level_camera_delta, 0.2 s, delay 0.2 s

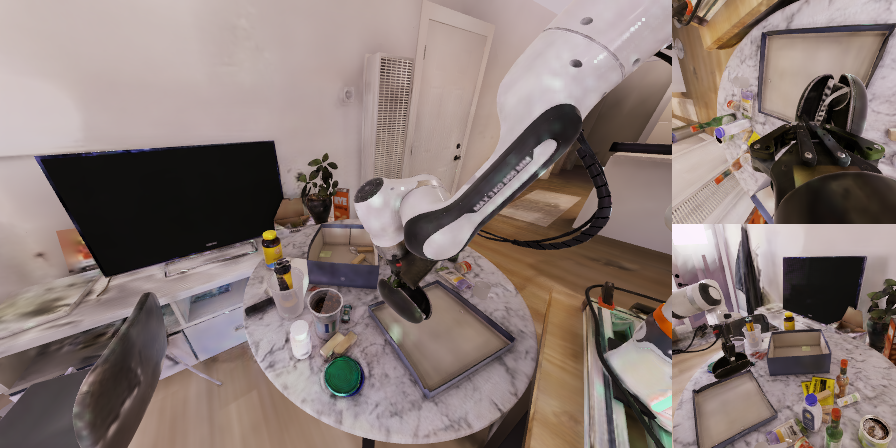R 213 425 457, 45 87 18, -75 48 -46, 3. Camera 582, -1 45 89, 100 2 0

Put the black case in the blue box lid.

R537578450504515499497
